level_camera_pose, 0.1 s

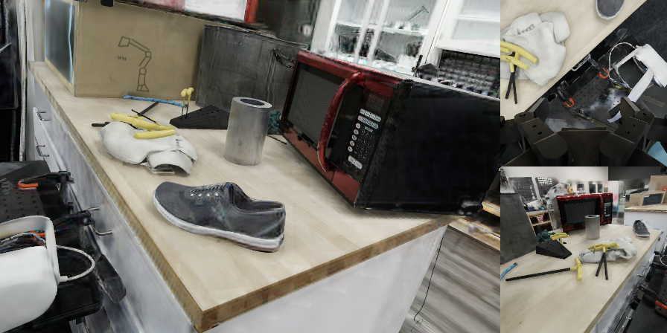R -261 0 624, -2 100 -1, -8 -1 -100, 85. Camera 317, 7 37 93, 98 -18 0
R435500406498600499492499400085

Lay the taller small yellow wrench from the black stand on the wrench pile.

R437502414502600500493500400085
